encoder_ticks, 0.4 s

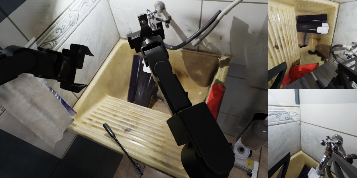R joints -87 4 65 -53 -69 -5 18, 703 101 558, 76 65 1, 65 -76 3, 79. L joints -16 -171 8 95 -91 34 10, 471 201 545, 57 -2 -82, 82 2 57, 99. Camera 211 -217 986, 44 41 -80, 43 -88 -21
1055,2094,2789,1441,1264,1993,2249,79,1861,97,2140,3130,1016,2440,2160,99

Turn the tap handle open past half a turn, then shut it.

1046,2095,2779,1546,1241,2107,2226,80,1861,93,2142,3130,1021,2440,2162,99
